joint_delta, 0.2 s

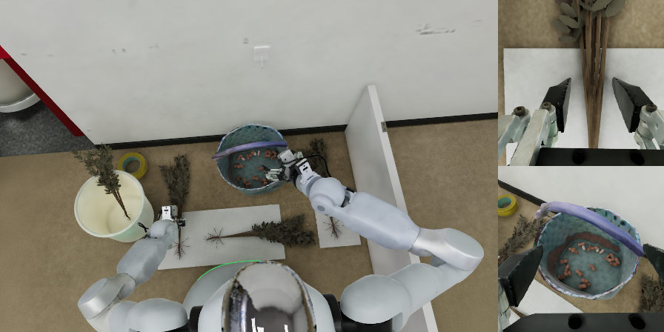R joints -24 33 -29 120 75 -32 29, 515 -90 438, 68 39 -62, 50 -87 0, 92. L joints 45 -51 26 -65 -71 24 -20, 434 317 22, 37 -1 -93, -3 -100 0, 41. Camera 22 17 1636, 37 -2 -93, -9 -100 -2

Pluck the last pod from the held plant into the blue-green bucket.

R500500500500500500500501 L515536487430477517467503
